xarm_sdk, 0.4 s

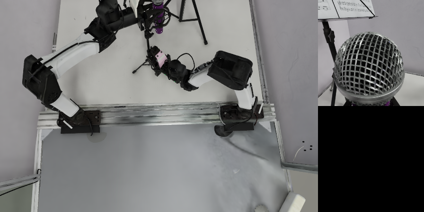R 277 44 112, 69 71 -18, -72 70 -1, 16. L 344 2 368, 38 -92 -4, -92 -38 -3, 40. Camera -167 13 990, 22 0 -98, -4 -100 0
right.set_servo_cartesian([277.3, 43.6, 111.9, -177.4, 79.8, -131.6])
right.set_gripper_position(145)
left.set_servo_cartesian([343.6, 1.8, 368.3, -144.8, -86.9, -102.7])
left.set_gripper_position(364)

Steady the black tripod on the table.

right.set_servo_cartesian([277.8, 42.0, 111.0, -180.0, 79.2, -134.7])
right.set_gripper_position(0)
left.set_servo_cartesian([341.0, 3.3, 377.0, -110.7, -86.3, -137.2])
left.set_gripper_position(266)
